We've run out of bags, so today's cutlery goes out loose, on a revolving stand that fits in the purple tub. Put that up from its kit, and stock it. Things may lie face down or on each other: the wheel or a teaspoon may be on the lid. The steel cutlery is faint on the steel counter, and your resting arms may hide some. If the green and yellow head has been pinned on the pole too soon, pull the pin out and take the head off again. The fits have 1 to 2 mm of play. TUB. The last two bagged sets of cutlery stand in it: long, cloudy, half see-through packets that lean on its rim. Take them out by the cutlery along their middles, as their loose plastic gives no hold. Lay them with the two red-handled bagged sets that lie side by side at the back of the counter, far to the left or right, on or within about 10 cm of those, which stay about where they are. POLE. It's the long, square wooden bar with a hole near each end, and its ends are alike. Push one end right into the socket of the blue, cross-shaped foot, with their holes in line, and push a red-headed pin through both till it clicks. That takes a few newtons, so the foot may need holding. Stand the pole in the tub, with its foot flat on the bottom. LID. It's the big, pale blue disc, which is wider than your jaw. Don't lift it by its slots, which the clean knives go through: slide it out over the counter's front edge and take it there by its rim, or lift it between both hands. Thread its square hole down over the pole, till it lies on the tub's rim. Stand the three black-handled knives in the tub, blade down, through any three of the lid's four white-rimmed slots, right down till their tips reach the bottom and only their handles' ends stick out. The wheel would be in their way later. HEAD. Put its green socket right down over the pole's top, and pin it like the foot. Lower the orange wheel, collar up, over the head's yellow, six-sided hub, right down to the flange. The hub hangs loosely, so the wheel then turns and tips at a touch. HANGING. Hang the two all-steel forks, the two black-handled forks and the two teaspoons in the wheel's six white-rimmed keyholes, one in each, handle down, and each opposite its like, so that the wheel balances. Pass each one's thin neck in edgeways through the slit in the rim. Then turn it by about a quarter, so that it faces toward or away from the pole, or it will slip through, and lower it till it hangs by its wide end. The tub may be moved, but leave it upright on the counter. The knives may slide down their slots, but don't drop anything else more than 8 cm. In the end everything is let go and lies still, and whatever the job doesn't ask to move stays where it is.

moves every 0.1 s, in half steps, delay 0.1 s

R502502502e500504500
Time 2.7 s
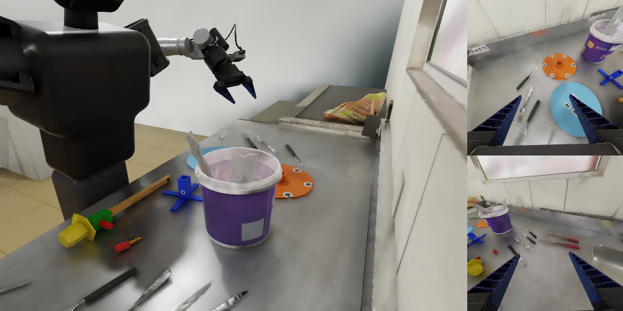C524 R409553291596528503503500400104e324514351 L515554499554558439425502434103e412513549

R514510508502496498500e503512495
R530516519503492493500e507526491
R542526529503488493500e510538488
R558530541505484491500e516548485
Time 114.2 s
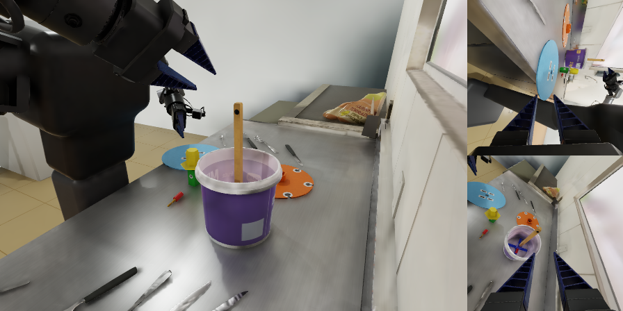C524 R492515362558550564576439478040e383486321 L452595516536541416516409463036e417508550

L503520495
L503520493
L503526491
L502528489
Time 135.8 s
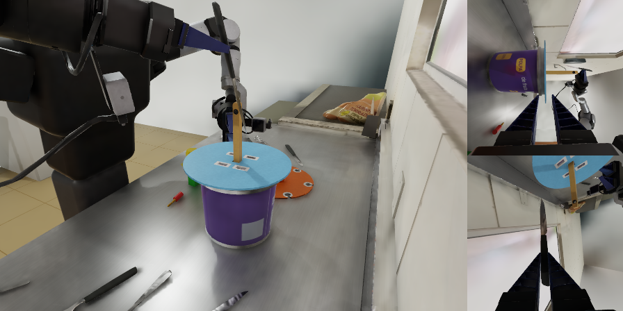C524 R501504354581534548450494587016e382464335 L502561418508500400500400500029e493502519

R504552584471442511490e604496517
R494562582478444514490e600510514
R486562573484450515490e589520511
R484556562490458514490e574524508
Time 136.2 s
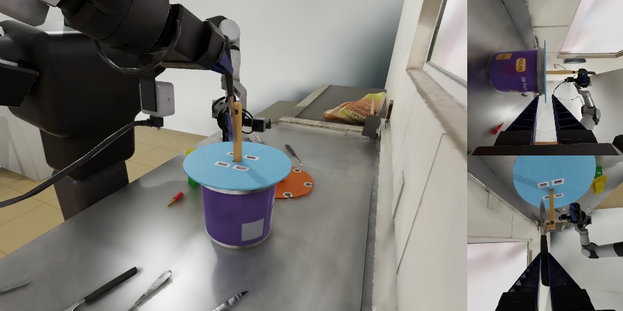C524 R500515373551552569419503558016e402463339 L502561418508500400500400500029e493502519

R485542543496470511490e556524505
R490524524499482506490e531516503
R497508509500494502490e512506500
hold
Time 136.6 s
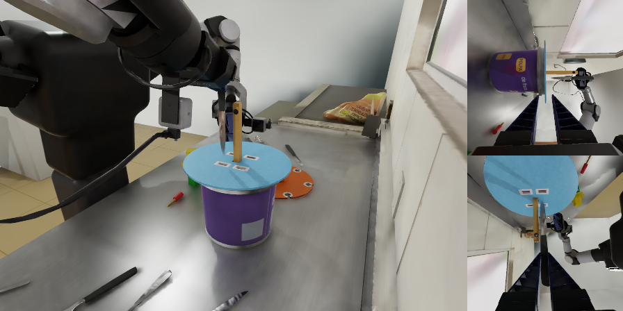C524 R497523381533557575409499541016e413466340 L502561418508500400500400500029e493502519

hold
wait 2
R500504500
R500508500
R500512500
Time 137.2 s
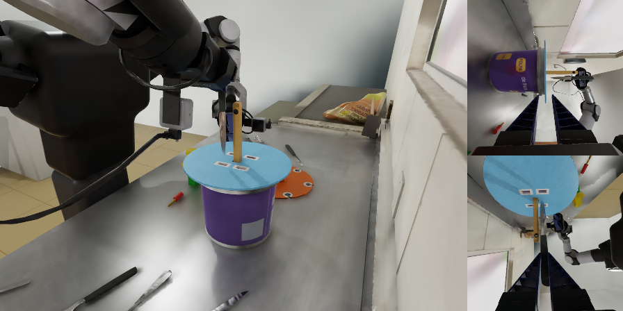C524 R497523381533557575409499541016e413467340 L502561418508500400500400500029e493502519

R498510500
R498510500
R500510500
R500510502
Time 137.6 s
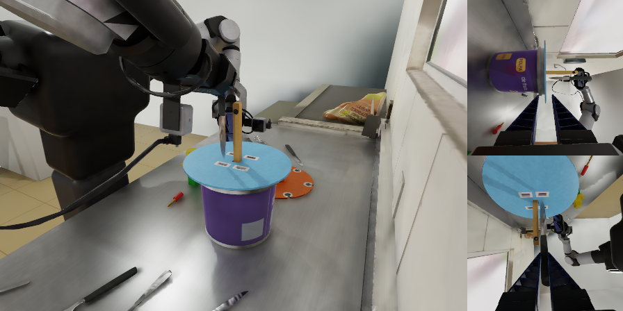C524 R497525381533557575409499541016e413467340 L502561418508500400500400500029e493502519

R498510502
R498510502
R500510500
R500508500
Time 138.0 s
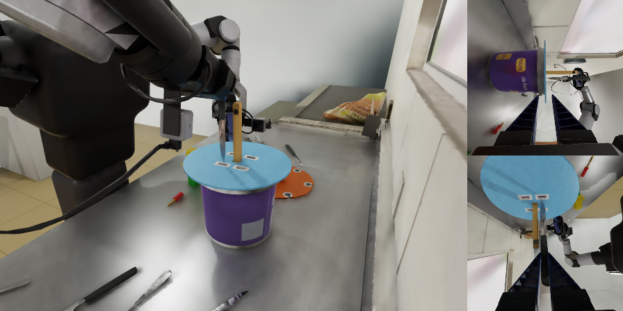C524 R497527381533557575409499541016e413468339 L502561418508500400500400500029e493502519

R500508500
R500510500
R500508500
R500506502
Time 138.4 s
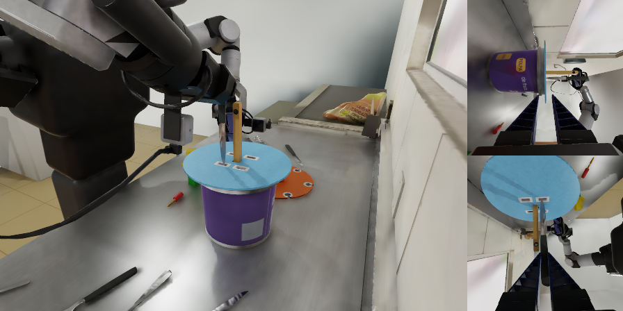C524 R497529381534557575409499541016e414468339 L502561418508500400500400500029e493502519

R500508502
R498508502
R498508500
R500508500
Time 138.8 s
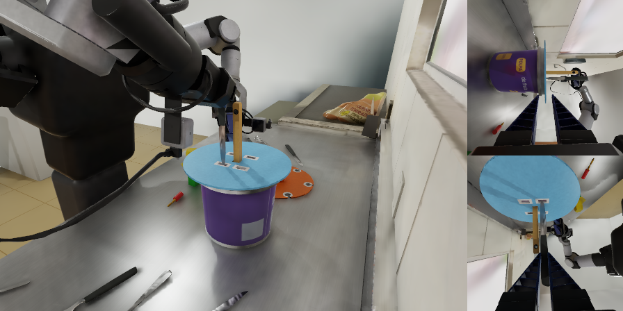C524 R497530381533557575409499541016e414469339 L502561418508500400500400500029e493502519

R500506500
hold
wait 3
R502532500500502502490
R502562500501502504490
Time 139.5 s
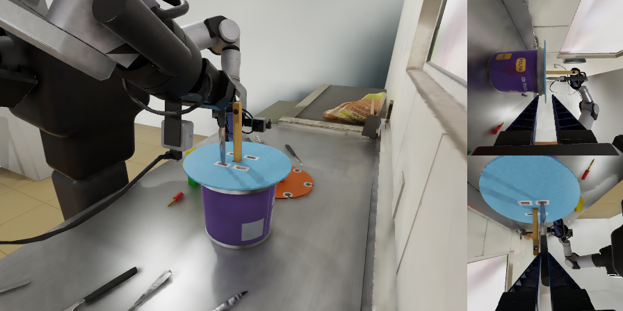C524 R497532381534557575409499542016e414470338 L502561418508500400500400500029e493502519

R498546500
R500540500503500504490
R502552500503500504490
R500556498
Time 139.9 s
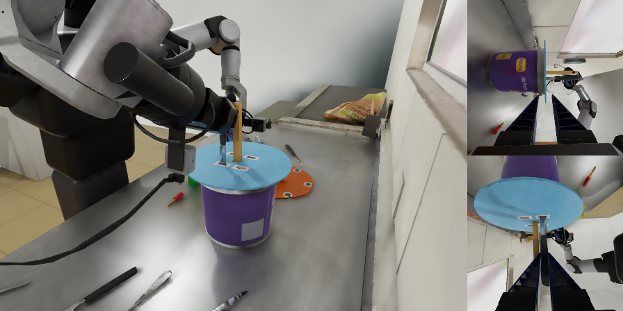C524 R497542381533557576409496542016e417474337 L502561418508500400500400500029e493502519

R502544500
R502532500
R500524500
R500520500
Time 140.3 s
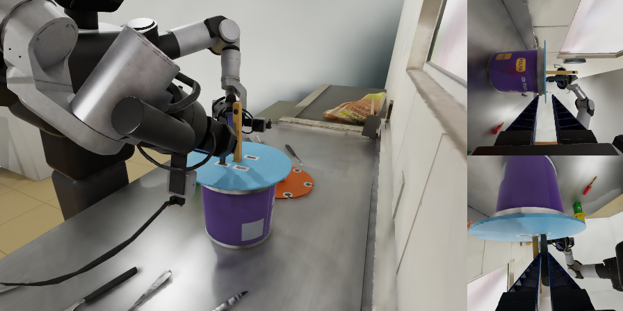C524 R497551381532557576409495542016e420478336 L502561418508500400500400500029e493502519

R500522500e502520489
R498514500500500502520e500516490
R500502498502500502520
R502498498500500500515
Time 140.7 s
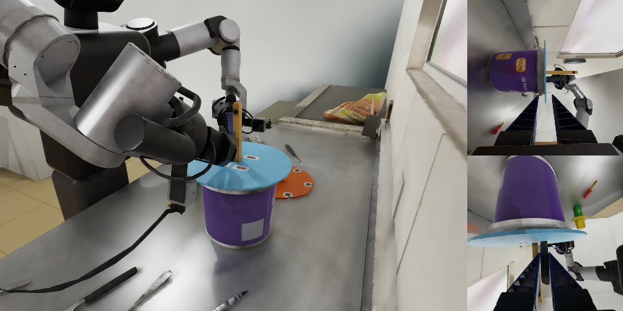C524 R497554381532557576409494542025e420481334 L502561418508500400500400500029e493502519

hold
hold
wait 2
R496456489
R490412477
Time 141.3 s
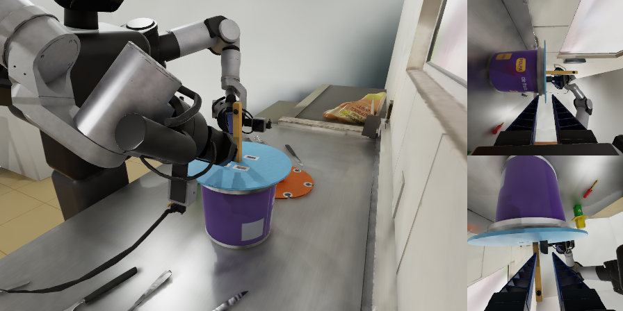C524 R497553381531557576409494542034e420480334 L502561418508500400500400500029e493502519

R497436482
R501484494
hold
hold
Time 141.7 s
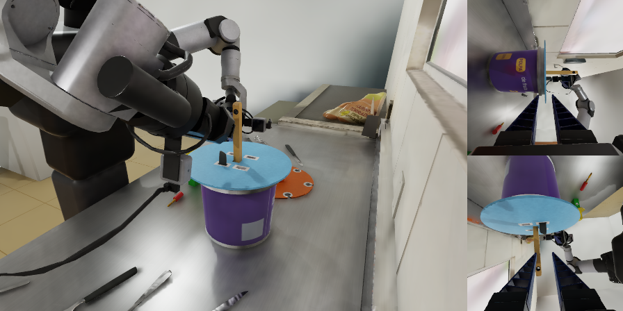C524 R496543378532557576409495542034e415477334 L502561418508500400500400500029e493502519

hold
R507514444502514498500e486518480
R508548318505544491500e450550444
R482586215500570488500e416572423
R454588252495560497500e421558442
R469542390496526501500e464526478
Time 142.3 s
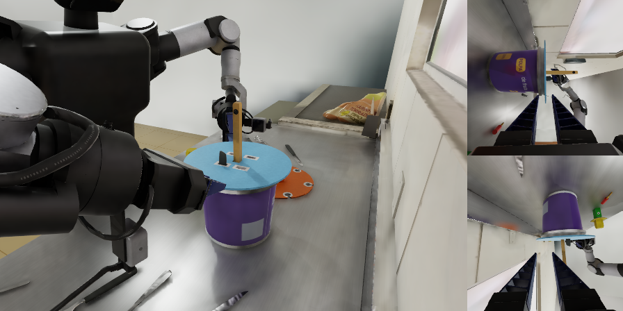C524 R494554339558554561428499569034e406485325 L502561418508500400500400500029e493502519

R495504481
R502496502
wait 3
R490550475492504512500e512512500
R450664421471508535500e540540499
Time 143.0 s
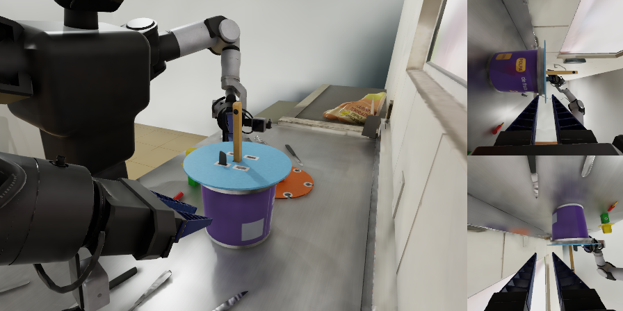C524 R492559331561556556433500574034e403489323 L502561418508500400500400500029e493502519

R405740380456508554500e557566501
R402692399463504545500e543560503
R454580455485502519500e518528501
R490516490
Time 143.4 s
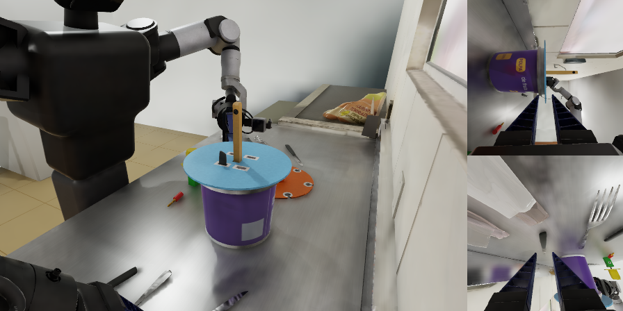C524 R477595313543582537435499576034e411498323 L502561418508500400500400500029e493502519

hold
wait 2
R498512498
R497522496
R498526498
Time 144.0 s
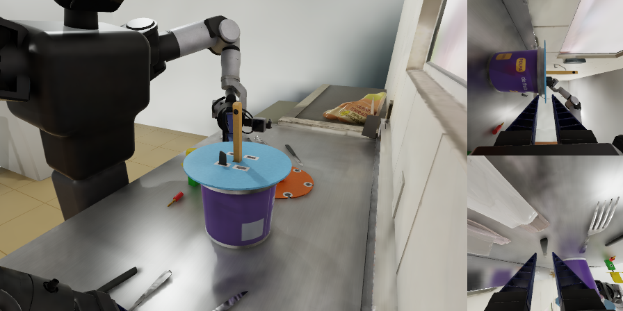C524 R476597312543583537436499577034e412500323 L502561418508500400500400500029e493502519

R498524498
R498518498
R500514500
R502510500
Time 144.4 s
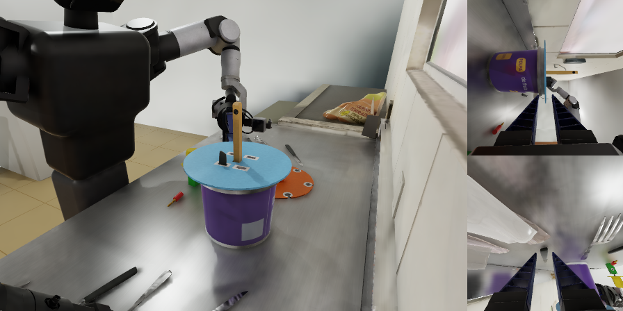C524 R476602311543583537436499577034e413503322 L502561418508500400500400500029e493502519

R500508500
R500504500500500500466
R500500502500500500466
R500500500500500500480
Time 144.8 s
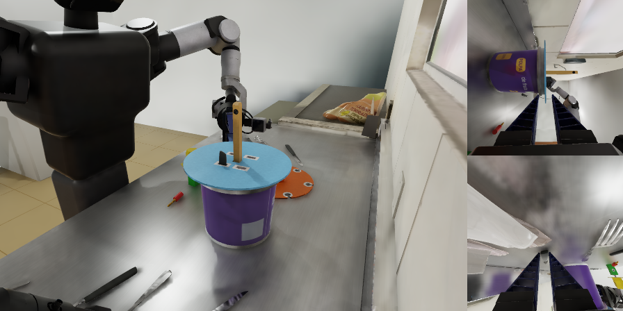C524 R476603311543582537436499577018e413504322 L502561418508500400500400500029e493502519

R500502500500500500485
R500502500498500500485
R500500500500500500485
R498476500
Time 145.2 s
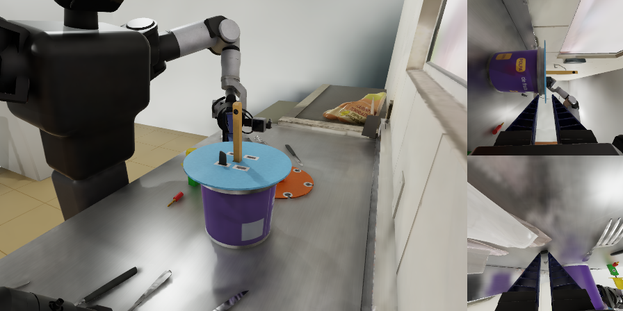C524 R476603312543583537436499577017e413503322 L502561418508500400500400500029e493502519

R498452498
R504436499
R502438502
R502464502
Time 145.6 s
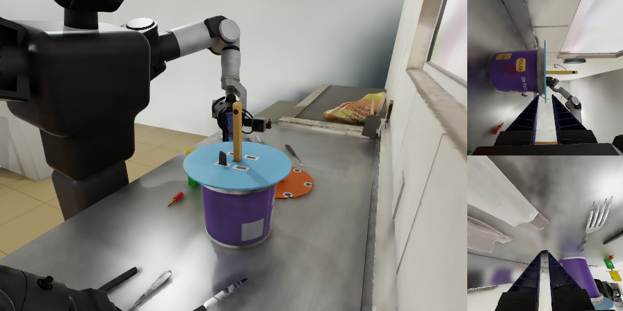C524 R476594311543583537436499577017e411498323 L502561418508500400500400500029e493502519

R500488502
hold
hold
hold
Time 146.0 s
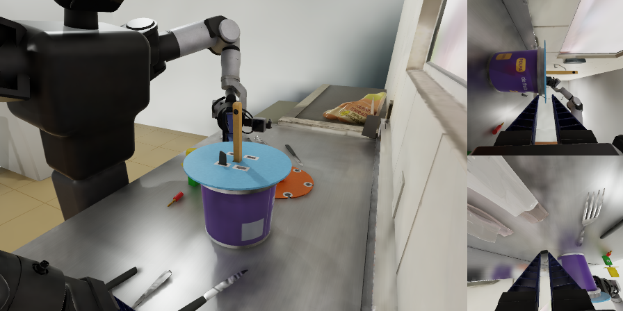C524 R476591312543582537436499577017e410495323 L502561418508500400500400500029e493502519

hold
R502498500500504498490e494496499
R504496499505512493490e481496493
R508490501512522486490e463496488
R510486498515532479490e444494483
R508480497518540477490e428492484
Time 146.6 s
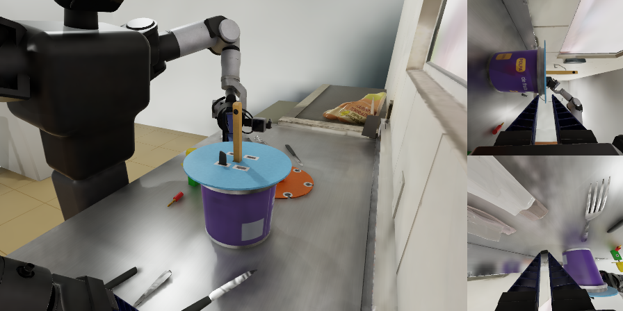C524 R477589311554577535446500584017e404494321 L502561418508500400500400500029e493502519

R502474498523548478490e416492486
R494472499523552480490e407492489
R485470505526552483490e402494496
R478470516529548489490e399498503
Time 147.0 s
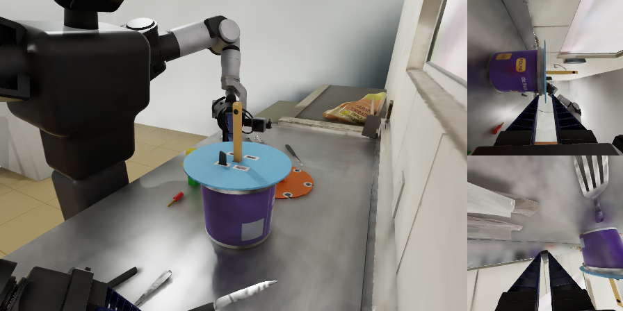C524 R477583308575562521480492598017e386492319 L502561418508500400500400500029e493502519

R470472527529544493490e400500511
R467474542530538497490e406502518
R467476554531528501490e414504521
R468478560527520502490e427504523
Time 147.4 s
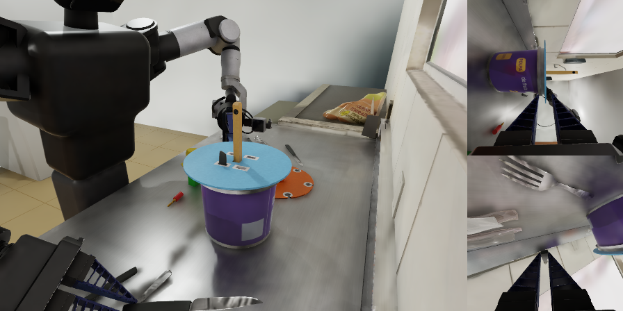C524 R470578313582556508511471595017e366493321 L502561418508500400500400500029e493502519

R471482558523514504490e439504523
R481486554517508503490e454506518
R492488534508504501490e474504513
R495496517e491500506
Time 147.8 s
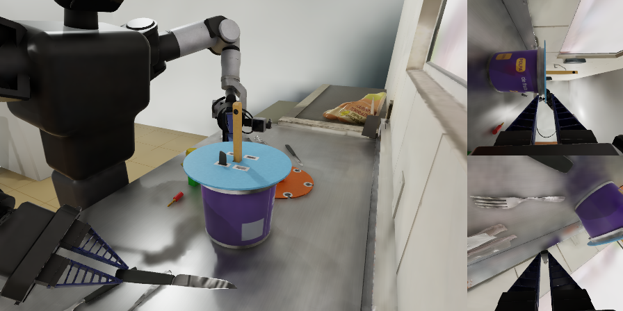C524 R465575322582557507521459589017e355493325 L502561418508500400500400500029e493502519

R499498506
hold
hold
hold
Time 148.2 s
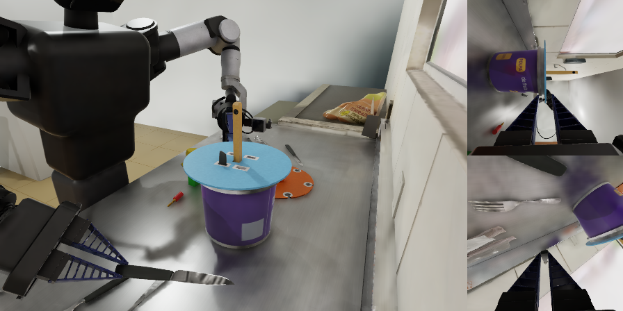C524 R464575323582557508521458588017e354493326 L502561418508500400500400500029e493502519

hold
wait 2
R506498497502502502490e504500499
R518492489507506503490e511498494
R537482478511512506490e523494490
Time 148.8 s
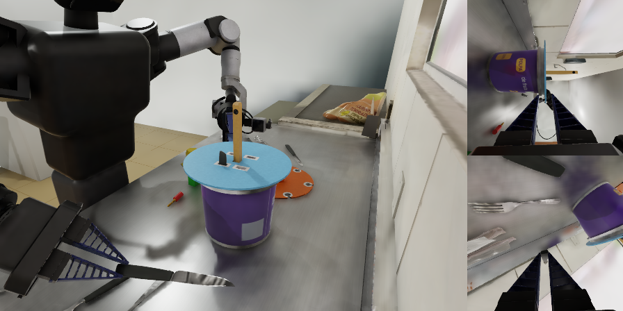C524 R465574323581558508523456587017e355493325 L502561418508500400500400500029e493502519

R552472471518518509490e534492488
R567456475524522510490e542488487
R577442485530526511490e551484487
R579428501535526512490e555480489
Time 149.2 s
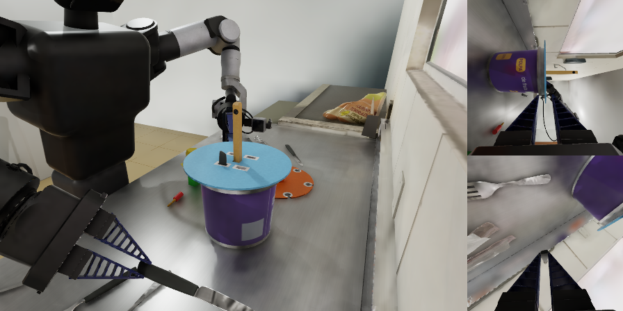C524 R476568319577563506540445573017e362491323 L502561418508500400500400500029e493502519

R581410523538526512490e560472494
R579392547543526513490e561466500
R565388574545522515490e560464504
R551380599545516515490e556462509
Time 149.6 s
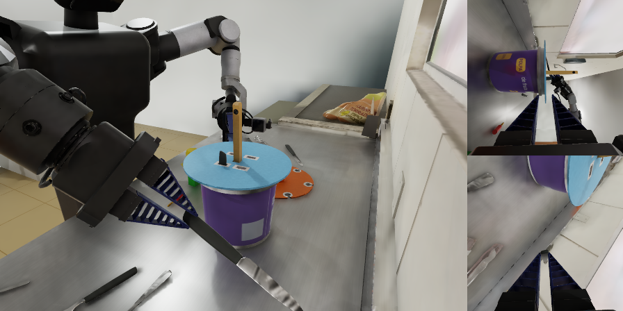C524 R491551326571570513560432542017e374485322 L502561418508500400500400500029e493502519

R532382618544510519490e553460515
R514384630540506520490e548458518
R495394629534504521490e540462522
R482408619528500520490e532466521
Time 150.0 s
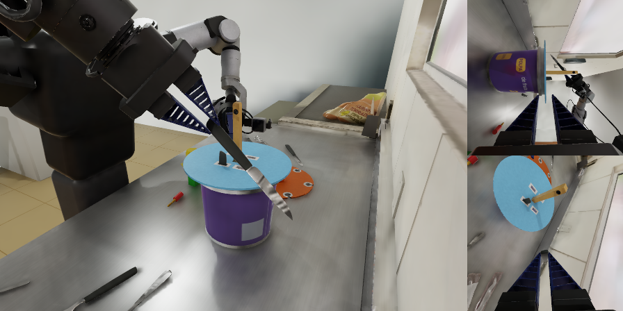C524 R495528352561573531574434513017e385477325 L502561418508500400500400500029e493502519

R475424602521498517490e524470520
R477446577515498514490e517478515
R485468545507498507490e510488510
R494486515e503496504
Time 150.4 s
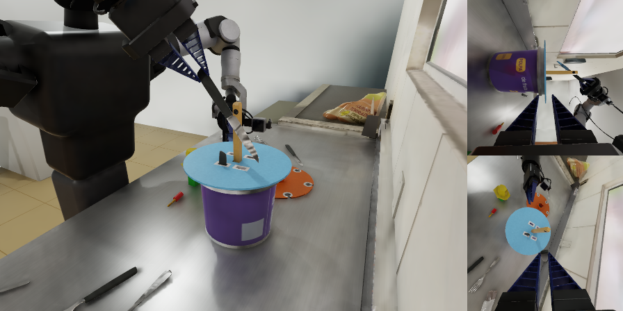C524 R490515371551575542581442505017e389472328 L502561418508500400500400500029e493502519

R500496502
hold
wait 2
R507500503511504506490e512502500
R519504515536516522490e536510498
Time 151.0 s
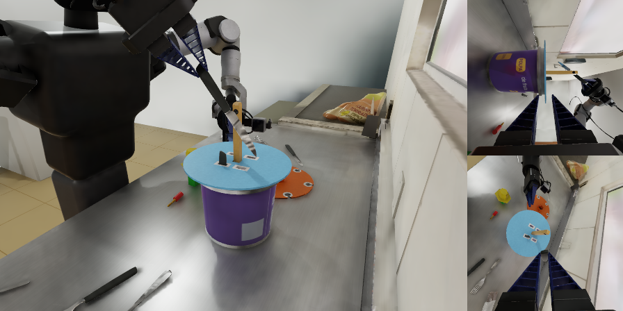C524 R490514373550574544582443503017e391472329 L502561418508500400500400500029e493502519

R537508524561530536490e560524496
R551506524572534545490e570536492
R551502516570530541490e566542493
R539500505547522527490e540532495
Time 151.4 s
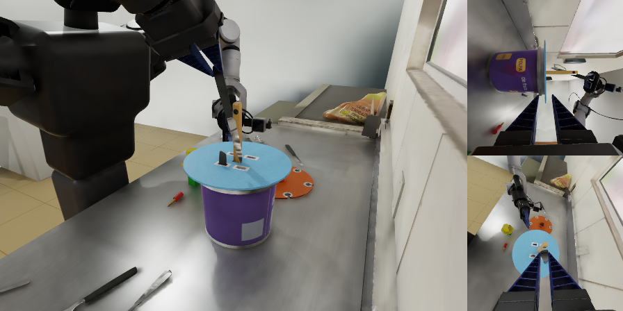C524 R497514379542562566591474467017e401476328 L502561418508500400500400500029e493502519

R516500499518510509490e514514498
hold
hold
hold
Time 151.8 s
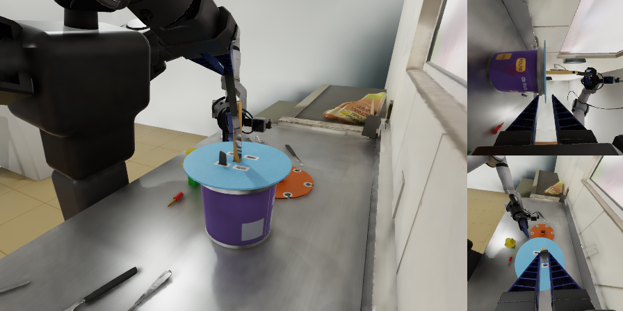C524 R501514379543556571589486458017e406479327 L502561418508500400500400500029e493502519

hold
R502504498
R502508498
R502510500
R500508500
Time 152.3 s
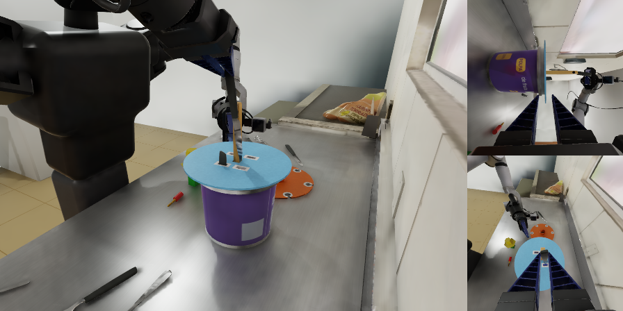C524 R501515379543555571589486457017e406480327 L502561418508500400500400500029e493502519

R500510500
R500510500
R500512500
R500508498
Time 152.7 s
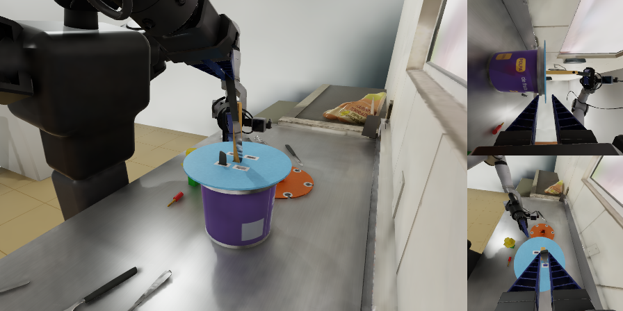C524 R501517379543555571589486457017e406480327 L502561418508500400500400500029e493502519

R500510498
R502512498
R500510498
R500508498
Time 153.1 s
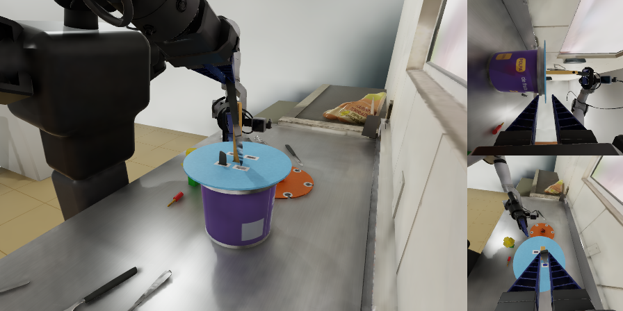C524 R501518379543555571589486457017e406481327 L502561418508500400500400500029e493502519

R502510500
R502510500
R500510500
R500512500
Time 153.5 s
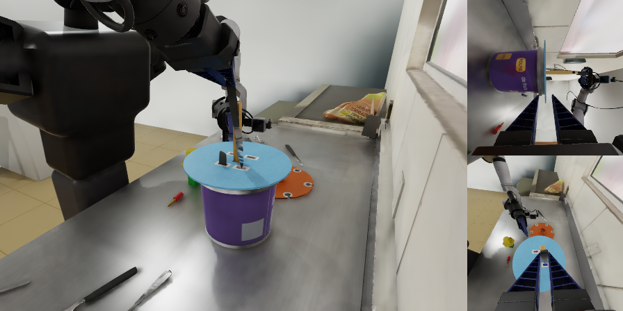C524 R502519379543555571589486457017e406481326 L502561418508500400500400500029e493502519

R500510500
R500508498
R500510498
R500508500
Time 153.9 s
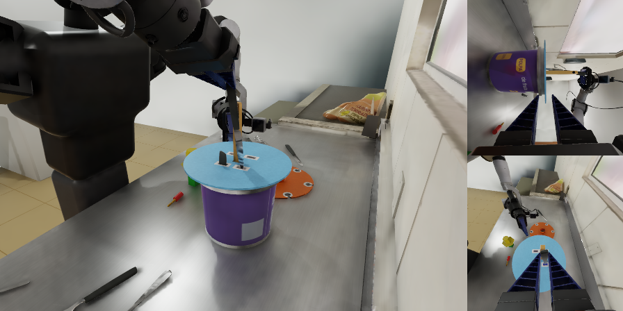C524 R502521379543555571589486457017e406482326 L502561418508500400500400500029e493502519

R500506500
hold
hold
R508532497501500506490
R515560493504500510490
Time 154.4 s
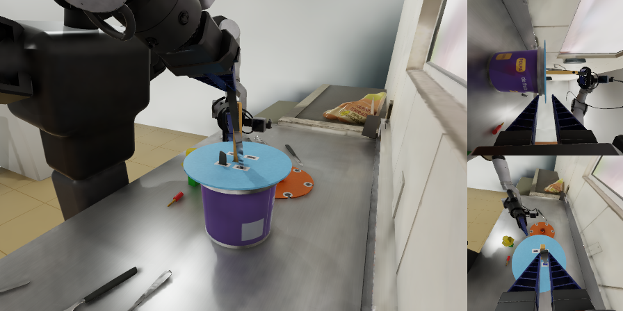C524 R502522379542555572589487457017e406482326 L502561418508500400500400500029e493502519

R509546492503502508490
R509540492503502506490
R513552494503500508490
R511556492503500508490
